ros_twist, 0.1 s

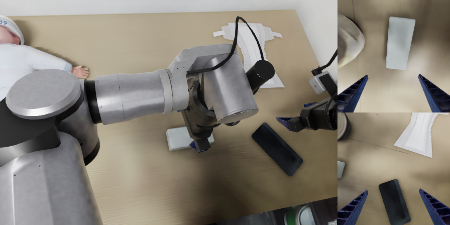R 346 -275 175, 44 10 -89, 37 -93 8, 103. L 320 42 128, 3 -4 -100, -97 -26 -2, 102. Camera 152 199 709, 34 -18 -93, -7 -98 16

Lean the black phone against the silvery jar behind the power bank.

right_twist: {linear: {x: -0.050, y: -0.018, z: -0.041}, angular: {x: -0.10, y: 0.24, z: 0.17}}
right_gripper: {position: 0.103}
left_twist: {linear: {x: -0.005, y: 0.102, z: 0.010}, angular: {x: -0.09, y: -0.01, z: 0.26}}
left_gripper: {position: 0.103}
